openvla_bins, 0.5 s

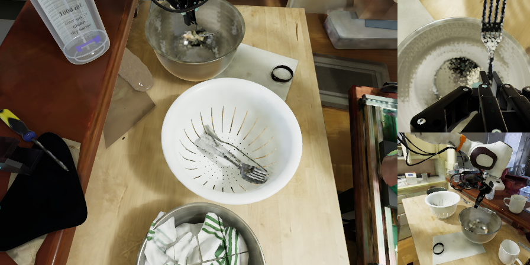R -20 -258 564, 12 67 73, -88 41 -24, 10. Camera 579, 0 -45 -89

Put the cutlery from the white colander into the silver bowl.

126 124 132 128 128 128 0
